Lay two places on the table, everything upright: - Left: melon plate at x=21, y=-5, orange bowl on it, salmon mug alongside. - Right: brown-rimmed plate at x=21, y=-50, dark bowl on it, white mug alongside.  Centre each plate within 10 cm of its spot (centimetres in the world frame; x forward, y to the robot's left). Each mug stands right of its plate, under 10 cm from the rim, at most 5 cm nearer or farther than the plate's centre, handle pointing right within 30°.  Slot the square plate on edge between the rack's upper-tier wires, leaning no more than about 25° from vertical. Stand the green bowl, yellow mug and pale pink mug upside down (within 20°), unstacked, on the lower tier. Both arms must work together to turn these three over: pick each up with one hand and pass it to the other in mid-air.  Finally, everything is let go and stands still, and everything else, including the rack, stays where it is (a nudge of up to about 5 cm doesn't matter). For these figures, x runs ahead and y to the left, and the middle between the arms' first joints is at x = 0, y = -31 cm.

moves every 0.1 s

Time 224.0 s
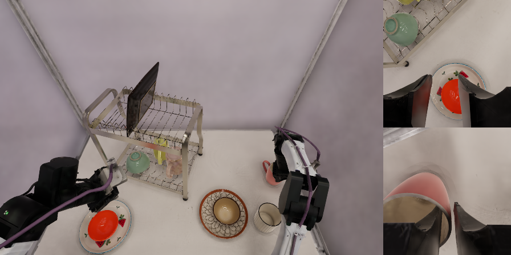C546 R600699357539591484464499407013 L440645321551565555553527419032

R499502499499500500488
R499502499499500500488
R499501499499500500493
R499502498499500501494
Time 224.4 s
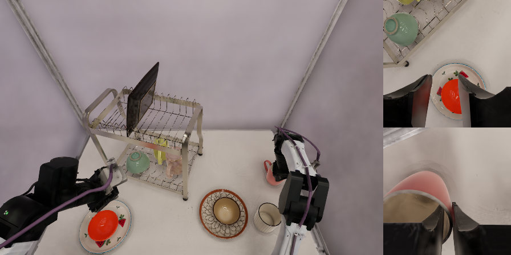C546 R600699358539591484464499407007 L440645321551565555553527419032

R499502498499500501494
R499502499
R499501499
R499501498
R499501499
R499501499
R499501499
R499501499
R499501499
R499501499
R499501499
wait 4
R498489496498499501494 L491496504502498501500
R497478493496498502494 L482492509504496502500
R494465500503492501494 L464482520508489503500
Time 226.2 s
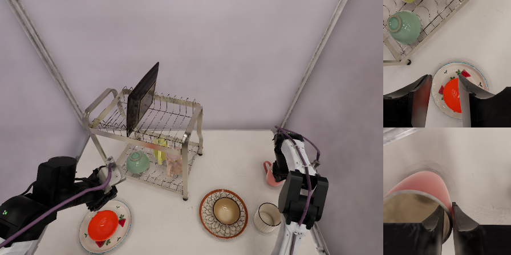C546 R599698356537591481465494407007 L437645323549565558555529422032

R494453512512487498494 L450474528511484503500
R483444500516478498494 L444472529511482504500
R471433486518471498494 L444476527510482504500
R460427473520465497494 L458483520507487503500
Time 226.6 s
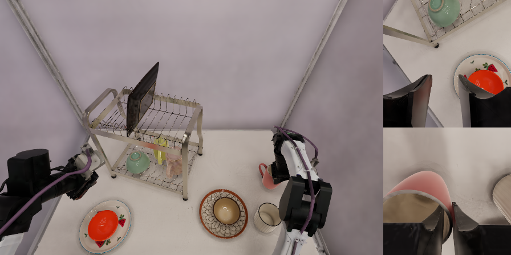C546 R592691349536592487482493402007 L419638330531561573570538439032

R457426471521461497494 L469488515505491502500
R457440479520460496494 L485490510504497501500
R458454487519459497494 L494491507504500500500
R457468494516458497494 L500492505504502500500
